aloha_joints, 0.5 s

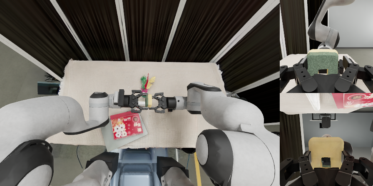R joints 4 29 -12 -130 82 81 -25, 451 -52 165, -7 100 0, -100 -7 0, 57. L joints 18 17 -23 -141 -94 98 112, 442 -30 221, 6 -100 1, -100 -6 0, 71. Camera 259 -1 859, 34 3 -94, 8 -100 0
[0.313, 0.296, -0.394, -2.459, -1.648, 1.711, 1.956, 0.84, 0.071, 0.512, -0.208, -2.265, 1.438, 1.409, -0.433, 0.67]

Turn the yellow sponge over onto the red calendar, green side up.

[0.306, 0.316, -0.406, -2.437, -1.657, 1.743, 1.955, 0.18, 0.074, 0.511, -0.211, -2.266, 1.438, 1.407, -0.432, 0.19]
